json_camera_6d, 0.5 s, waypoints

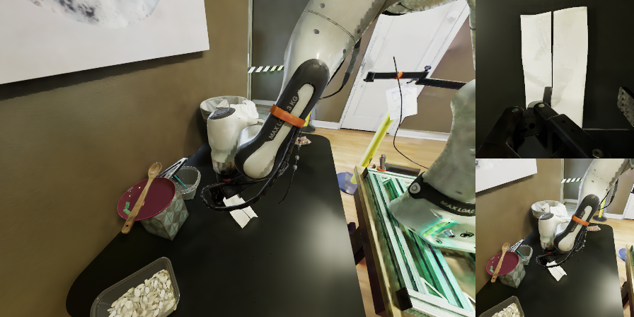R -27 158 613, 4 79 61, -84 35 -41, 71. Camera 572, -3 -80 -60
{"arm": {"position": [-0.027, 0.158, 0.613], "rotation": [0.534, 0.498, -0.683, -0.845, 0.349, -0.406], "gripper": 0.071}}

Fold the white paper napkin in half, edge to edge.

{"arm": {"position": [-0.024, 0.111, 0.573], "rotation": [0.547, 0.486, -0.681, -0.836, 0.353, -0.420], "gripper": 0.088}}
